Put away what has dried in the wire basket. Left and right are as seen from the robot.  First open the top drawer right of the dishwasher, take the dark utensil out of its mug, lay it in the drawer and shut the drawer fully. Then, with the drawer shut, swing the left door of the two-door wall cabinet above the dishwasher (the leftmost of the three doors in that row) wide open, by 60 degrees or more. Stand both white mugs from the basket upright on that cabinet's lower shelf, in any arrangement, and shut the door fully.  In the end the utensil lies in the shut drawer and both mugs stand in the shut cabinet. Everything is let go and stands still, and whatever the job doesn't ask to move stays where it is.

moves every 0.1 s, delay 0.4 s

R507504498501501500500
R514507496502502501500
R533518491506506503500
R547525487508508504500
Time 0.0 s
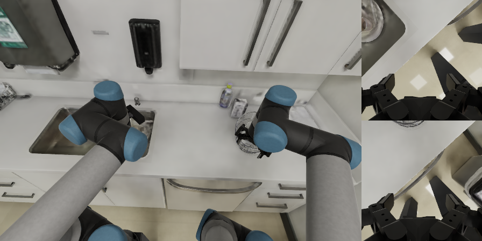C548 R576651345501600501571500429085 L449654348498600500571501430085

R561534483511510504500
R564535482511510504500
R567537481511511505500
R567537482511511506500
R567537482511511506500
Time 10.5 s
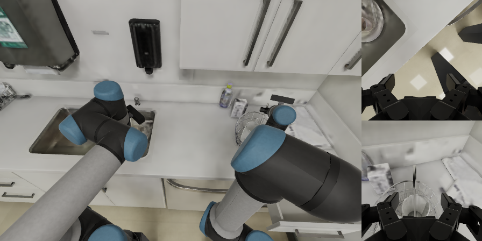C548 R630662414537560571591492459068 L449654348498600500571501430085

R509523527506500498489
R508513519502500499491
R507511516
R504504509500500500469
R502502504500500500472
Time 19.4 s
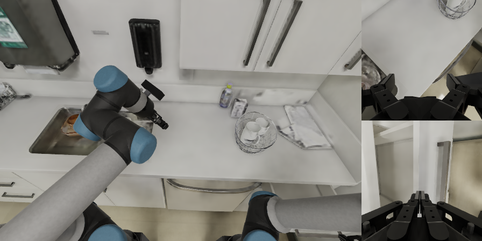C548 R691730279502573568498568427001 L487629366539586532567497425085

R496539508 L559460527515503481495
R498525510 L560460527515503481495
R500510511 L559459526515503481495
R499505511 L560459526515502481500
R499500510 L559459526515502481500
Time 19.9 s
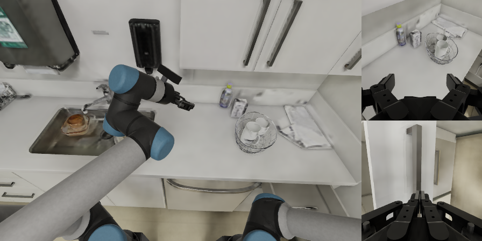C548 R687754276502567574498574433001 L513612379563561547562497422085

R499500510 L559459527514503481500
R500500509 L556461525514503482500
R500500509 L553462524514503482500
R500500512 L540473517510502487500
R500500517 L528481512507501491500
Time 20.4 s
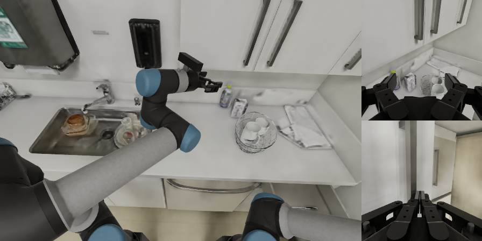C548 R687758280502567574498574433001 L542592393580524556558498418079

R500501524 L513492504503501496500
R500501529 L506496502
R500501536
R500500540
R500500545
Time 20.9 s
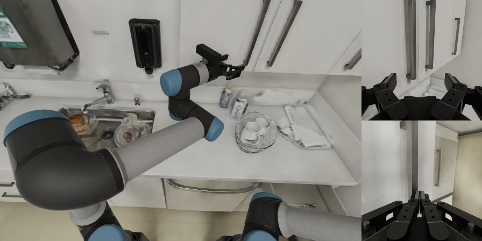C548 R688758285502568574498574432001 L558580400583500555555500417079

R500500547
R500500550
R500500550
R500500550
R500500549
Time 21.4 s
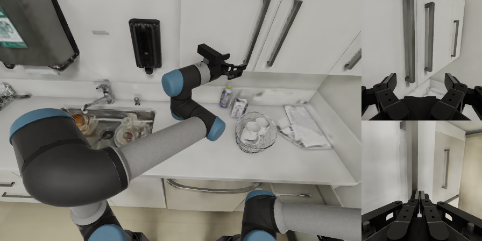C548 R688759302502568574498574432001 L559580400584500555555500416079

R500500547
R500500544
R500501538
R500501534
R500501526
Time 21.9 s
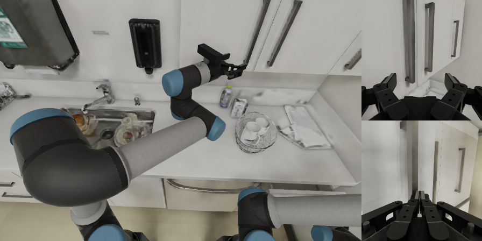C548 R689758324502568574498574433001 L559580400584500555555500416079

R500500522
R500500515
R500500511
R500500505
R500500503
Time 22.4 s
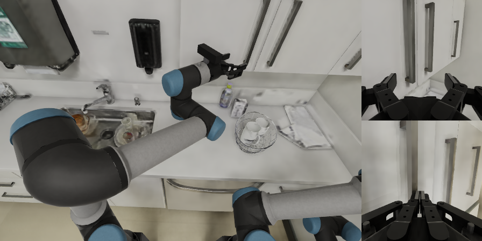C548 R689759337502567574498574433001 L559580400584500555555500416079

hold
hold
R500500502 L506500504
R500500503 L513500507
R500500503 L527501516
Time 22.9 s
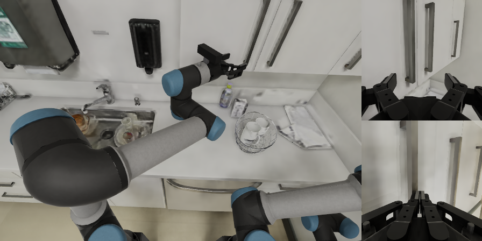C548 R689759340502567574498574433001 L559580400584500555555500416079

L536502521
R500500500 L500500500
R500500500 L500500500
L495500496
R499500498 L512499507
hold
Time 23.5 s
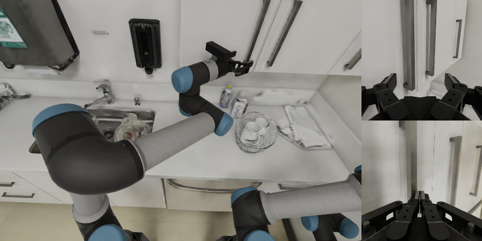C548 R689759340502567574497574433001 L567581407584499555555500416079

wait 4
R498494494 L507501503
R497488488 L513501506
R494475476 L526502514
R493467470500499499499 L535502519
R490457472499497495499 L533503518
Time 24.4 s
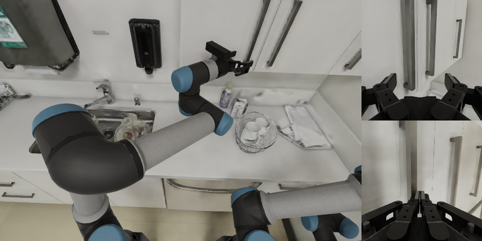C548 R688759340502567574498574433001 L566580406584499555555500416079

R489454480498494490499 L524502514
R486448491497490485499 L515502509
R486445497497488482499 L514501509
R485443502497487481499 L509502505
R484444504498488481499 L505502503
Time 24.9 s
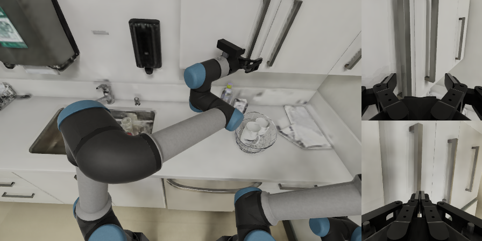C548 R685745330502567574502574433001 L577581412584499555555500416079

R481448507498488482499 L503502497
R479451511497488483499 L504502493500502500500
R476457516497489484499 L502502486500504500500
R475461519497490485499 L499500481500507500500
R472468523498492487514 L493500471500511500500
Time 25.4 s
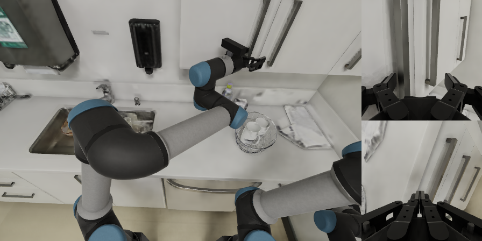C548 R678718329509568573537565434001 L581581414584499555555500416079

R470471526498493488505 L490499463500514500500
R467477531498494489507 L483500454500517500500
R465479533498494490495 L479499451500518500500
R464482535498494490505 L474499450500520500500
R463483536499494491500 L472499451500520500500
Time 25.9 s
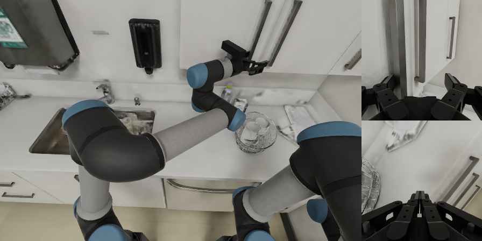C548 R667701338514568572559552439013 L580581404590500544544500410079

R463484537499494491506 L468499453500520500500
R463483537498495491500 L466499454500520500500
R463483536498495490506 L462499458500520500500
R463483536498495490500 L460499459500520500500
R463483536499495491506 L457499462501519499500
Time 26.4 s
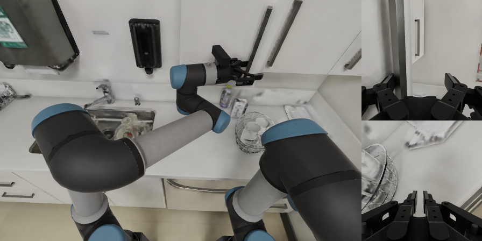C548 R651692353518567572572541444012 L570581382599500515515500401079

R463482536498495491500 L455499464501519499500
R463482536499495491505 L453500468501519500500
R464482537498494490500 L451500470500520500500
R464482537499495490506 L449500473500520500500
R465482537498495490500 L448500476500520500500
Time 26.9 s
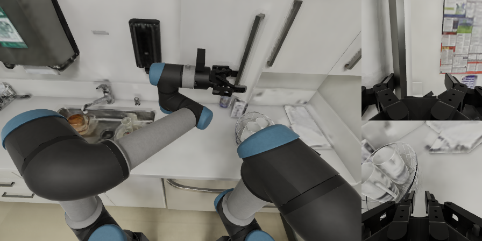C548 R634685369522566572582528449020 L553581363599500484484500401079

R464482536499495491506 L448500480500519500500
R464482537499494491500 L449500484500518500500
R464482537499495491505 L456500489500515500500
R465482537498495490500 L464500493500513500500
R472485529499496492500 L476500496500509500500
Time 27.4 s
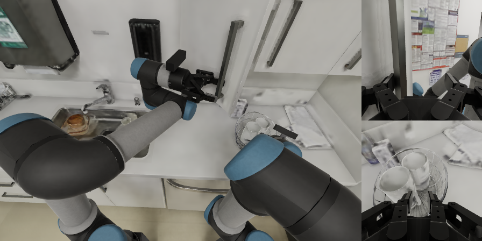C548 R618677385526564572589513456026 L531581351589500454454500411079

R479490522499497494500 L483500498501506500500
R490496511 L492500500
R495498506 L496500501
hold
hold
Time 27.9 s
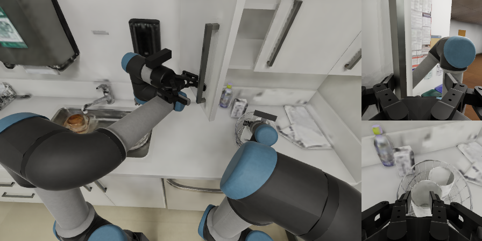C548 R604670399529562573593501463031 L517581346578500438438500422079

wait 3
R501506504502500500500
R502511509504500499500
R504523518509500497500
R504531525512500495500
R504536525512500495500
R503532522510500496500
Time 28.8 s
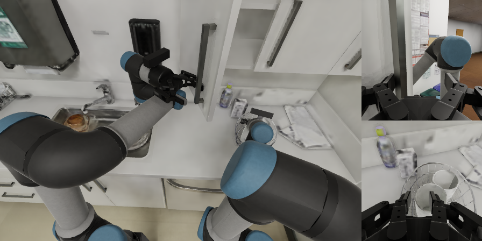C548 R603671402530560574593500463031 L516581347578501438438500422079

R503525514506500497500
R503520510504500498500
R502514506
R502512505
R501506503500500500469
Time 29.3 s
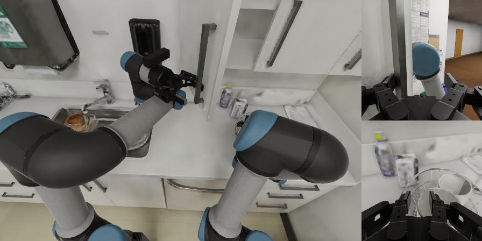C548 R605684412533545583593500463031 L516581347578501438438500422079

R500502501500500500469
R500498500500500500470
R500498500500500500486
R500499500500500500490
R500499500500500500490
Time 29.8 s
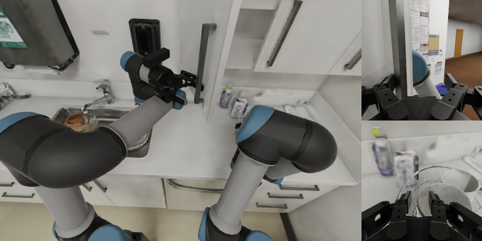C548 R605689414533544583593500463014 L516581347578501438438500422079

R500499499500500500490
hold
hold
hold
hold
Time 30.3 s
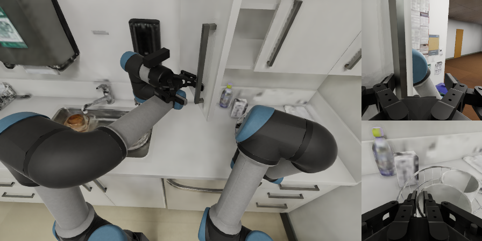C548 R605688414533544583593500463011 L516581347578501438438500422079

R500494500
R500488499
R500474498
R500464497
R500445496
R500433495
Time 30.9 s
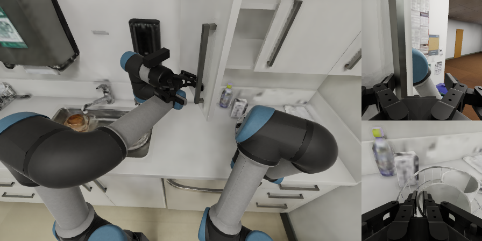C548 R605687414533544583593500463010 L516581347578501438438500422079

R498422494501499500491
R495421494
R486422493501497499491
R479424492500495499491
R469428491500493499491
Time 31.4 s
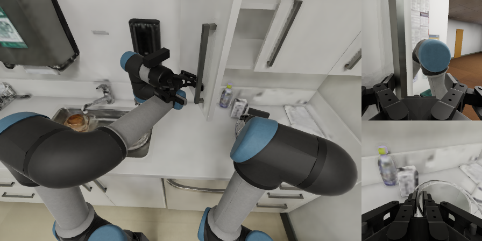C548 R605666412533545583593500463009 L516581347578501438438500422079

R463429490501492500491
R458430491501491500491
R458429492501491500491
R459429496500491500491
R459429499500492500491
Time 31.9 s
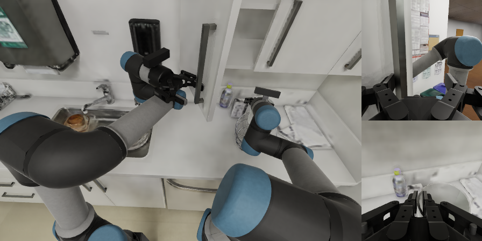C548 R595630408527545585595500470009 L516581347578501438438500422079

R460428503500492499491
R461428505501492499491
R462427507501492499491
R462427508501492500491
R464432508500493500491
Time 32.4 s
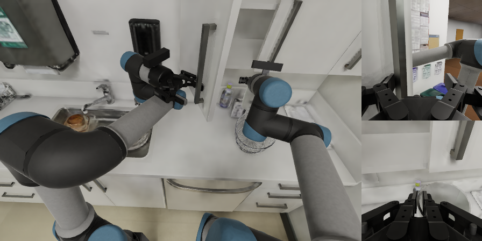C548 R578602406516545588598501482009 L516581347578501438438500422079

R467437508500493500491
R476454506500495500491
R484468505500497500491
R493487503
R496494502
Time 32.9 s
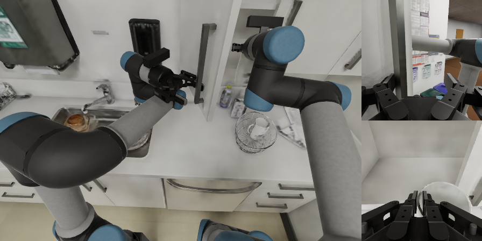C548 R560568409505544590600500494009 L516581347578501438438500422079

hold
hold
hold
hold
R501500510
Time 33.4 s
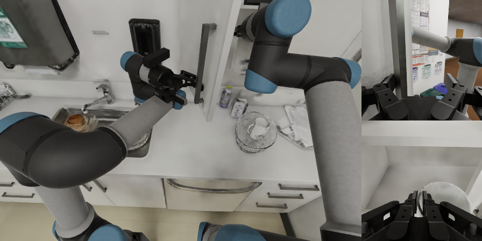C548 R556560410503544590600500497009 L516581347578501438438500422079

R502501518
R504504539
R505506553
R505506560
R505505555
R503504548
R503504544
R501504533
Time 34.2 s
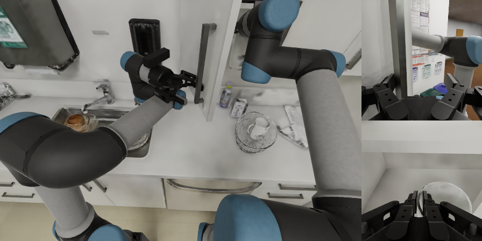C548 R558562427503545590600500497009 L516581347578501438438500422079

R501504524
R500505513
R500505508
R500503502501500500522
R500501500500500500522
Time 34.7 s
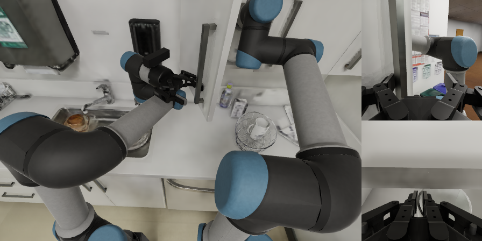C548 R559564445503545589600500497009 L516581347578501438438500422079

R500501500500500500522
R500501500500500500512
hold
R500503500
hold
